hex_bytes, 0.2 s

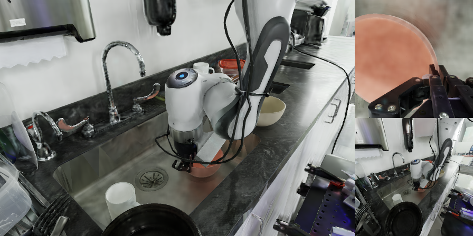R 21 497 565, 5 97 24, -59 22 -78, 4. Camera 566, -2 49 87, 100 3 0

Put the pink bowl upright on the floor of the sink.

80780981F800800800FE6
